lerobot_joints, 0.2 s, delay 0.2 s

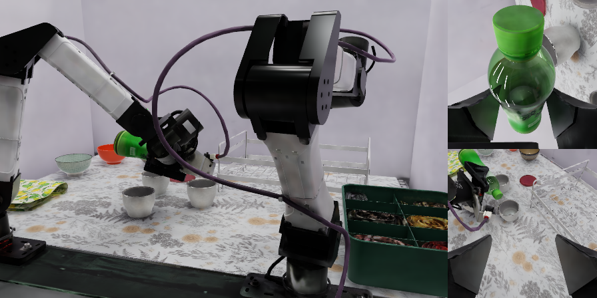R joints -13 56 43 -10 -66 -20, 278 -213 255, 57 81 -16, 82 -57 0, 86. L joints -59 102 58 -8 -61 57, 327 85 138, 90 21 -38, -42 18 -89, 57. Camera -545 -325 374, 94 27 -23, 27 -96 0
{"right_j1.pos": -12.8, "right_j2.pos": 55.6, "right_j3.pos": 42.6, "right_j4.pos": -9.7, "right_j5.pos": -66.2, "right_j6.pos": -20.3, "right_grip.pos": 100, "left_j1.pos": -58.7, "left_j2.pos": 102.2, "left_j3.pos": 58.0, "left_j4.pos": -7.9, "left_j5.pos": -61.1, "left_j6.pos": 57.4, "left_grip.pos": 67}

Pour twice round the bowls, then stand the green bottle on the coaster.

{"right_j1.pos": -12.8, "right_j2.pos": 55.6, "right_j3.pos": 42.6, "right_j4.pos": -9.7, "right_j5.pos": -66.2, "right_j6.pos": -20.3, "right_grip.pos": 100, "left_j1.pos": -57.9, "left_j2.pos": 105.7, "left_j3.pos": 64.3, "left_j4.pos": -9.5, "left_j5.pos": -61.6, "left_j6.pos": 56.9, "left_grip.pos": 19}
